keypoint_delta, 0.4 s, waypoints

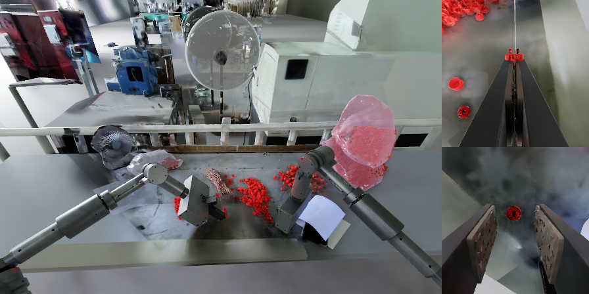R 236 667 440, 0 100 -1, 67 1 74, 29. L 1 629 468, 71 71 0, 0 0 -100, 0. Base. Camera 694, 0 58 82, 100 0 0

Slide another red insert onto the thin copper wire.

R500507498503500494501500507 L500501499499500505499500496 B500500500
